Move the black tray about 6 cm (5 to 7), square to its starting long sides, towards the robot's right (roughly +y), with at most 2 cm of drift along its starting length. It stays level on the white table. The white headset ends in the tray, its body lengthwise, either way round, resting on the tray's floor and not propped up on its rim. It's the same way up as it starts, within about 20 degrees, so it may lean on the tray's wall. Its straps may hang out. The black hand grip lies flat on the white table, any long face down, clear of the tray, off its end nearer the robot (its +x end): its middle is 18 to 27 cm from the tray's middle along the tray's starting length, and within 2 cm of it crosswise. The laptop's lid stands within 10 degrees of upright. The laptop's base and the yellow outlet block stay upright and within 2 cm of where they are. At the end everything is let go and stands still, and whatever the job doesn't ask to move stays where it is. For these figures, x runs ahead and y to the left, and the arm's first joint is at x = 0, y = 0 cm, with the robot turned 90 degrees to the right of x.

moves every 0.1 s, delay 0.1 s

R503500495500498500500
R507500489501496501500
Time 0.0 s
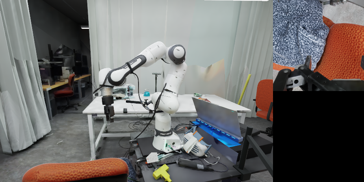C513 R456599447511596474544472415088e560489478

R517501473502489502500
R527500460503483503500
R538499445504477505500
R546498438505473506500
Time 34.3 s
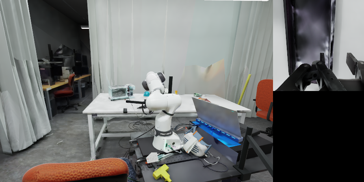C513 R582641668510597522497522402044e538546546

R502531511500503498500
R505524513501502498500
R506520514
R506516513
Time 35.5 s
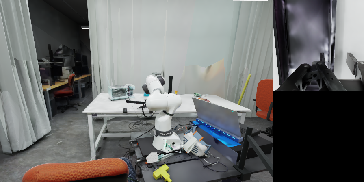C513 R582651670511597521496522403044e539553548

R501503507
R499499506
R498496504
R499495502
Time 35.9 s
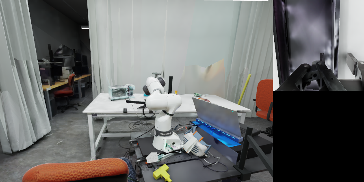C513 R583653672512597522495523403044e540556548

R500496499
R501498497
R501500496
R501500496
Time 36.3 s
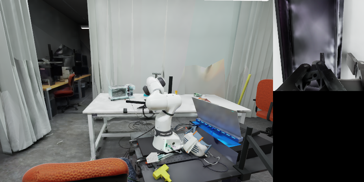C513 R582652673512597523495523403044e540556548

R500500497
R500500498
R500500498
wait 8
R499499499500500500460
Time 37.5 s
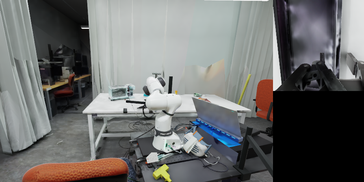C513 R583652672512597522495523403044e540556548

R499499499500500500460
R499499499500500500460
R500498499500500500469
R500498500500500500479
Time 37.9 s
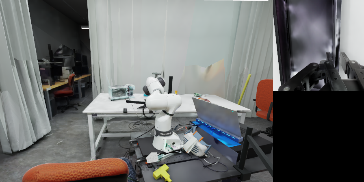C513 R583652672512597522495522403017e540556548

R500498500500500500488
R500499500500500500491
R500500499500500500491
R500501499500500500491
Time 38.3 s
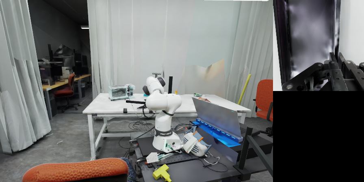C513 R583651672512597522495523403009e540556548

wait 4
R500499499
R500498499
R500497498
R500496497
R500497495
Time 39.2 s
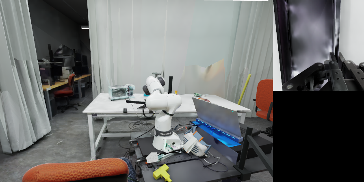C513 R583651671512597522495522403009e540555548

R500497494
R500497493
R500497491
R500498490
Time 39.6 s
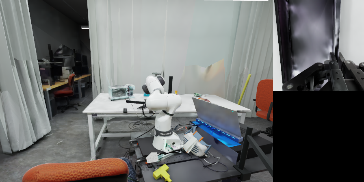C513 R582651670512597522494523403008e538553548

R500499489
R500500488
R500500488
R499500487
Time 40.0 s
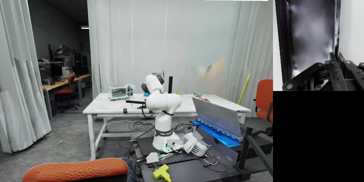C513 R582650667513597522494522403008e537549547

R499500487
R499500487
R499501487
R499501487
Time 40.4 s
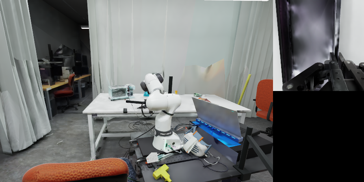C513 R582650663513597521495522403008e535546545

R499502488
R499502489
R499503489
R499504490
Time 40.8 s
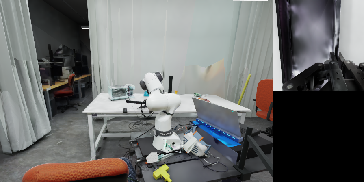C513 R582650660513597521495522403008e533543544

R499504491
R499504492
R500504493
R500504495
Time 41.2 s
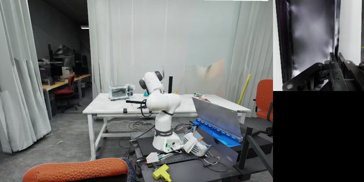C513 R582650658513597522495523403008e532541543

R500504497
R500504498
R500504499
R500504500
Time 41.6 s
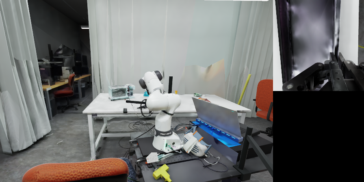C513 R582650656513597522495523403008e532540543

R499504500
R499504500
R499503500
R499503501
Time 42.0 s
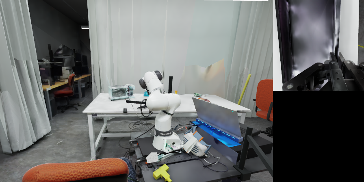C513 R582651656512597522495523403008e532540543

R499503501
R499503501
R499503501
R499503501
R499503501
R499503501
R499503501499500501523
R499503501499500501523
R500502501500500500521
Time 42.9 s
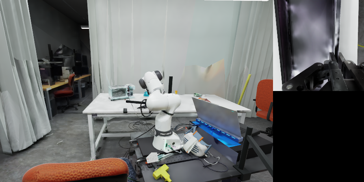C513 R581652656511597521495522403014e532540543

R504495506502500499513
R500500500500500500500
hold
hold
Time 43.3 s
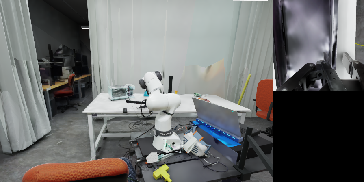C513 R580654655511597520495521402031e532541543

hold
R501497500
R501494500
R503485501
R504476501
R507460501
R510443502
R512424501501502500500
R513412499501504500500
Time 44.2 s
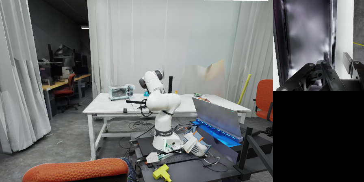C513 R582648654510598519495520402031e532538542

R514410493500512501500
R515414487499520502500
R515421482498530503500
R515428479498537503500
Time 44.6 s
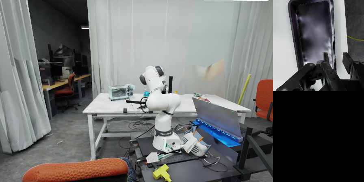C513 R585627653508598517483519403031e533529538

R516431479498541504500
R517432479498542504500
R518432479498543504500
R520432478498544503500
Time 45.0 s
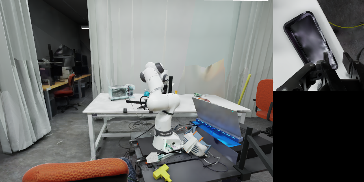C513 R589611647506599511447513416031e533523534

R523433475497544502500
R525434472497544502500
R529436467498544502500
R532438463498544501500
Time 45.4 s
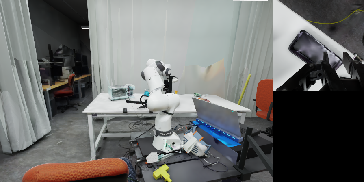C513 R594596640503600505416505446031e535519531

R535441457498545501500
R536443454498545500500
R539447448498545500500
R541450443497545500500e510472472
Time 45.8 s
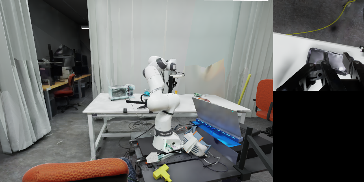C513 R606581627500600501400501491031e538514527

R544455437497545500500e510471470
R546457434498545500500
R549459430498545500500
R550461427498546499500
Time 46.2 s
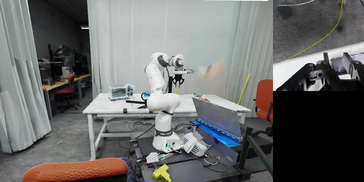C513 R619572612499600498404500529031e541509523

R547463426498544499500
R545464426498543499500
R538466425498540499500
R533467425498538499500
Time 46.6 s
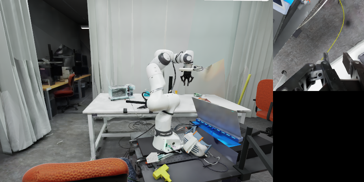C513 R636562588497600496428500569031e544505518

R526468424498534499500
R520469424498531499500e498476462
R513471423499527499500e492476460
R507473423499525499500
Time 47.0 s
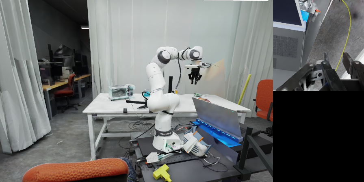C513 R644556569496600495449503586031e543501513

R499476422500521500500
R496479421500519500500
R489481420500515499500
R485482417499512498500
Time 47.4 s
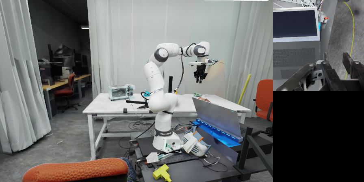C513 R644549547494600498466500594031e538498506

R478482415498508497500
R472482413497505495500
R467483415497502495500
R465484417497501495500e450513495
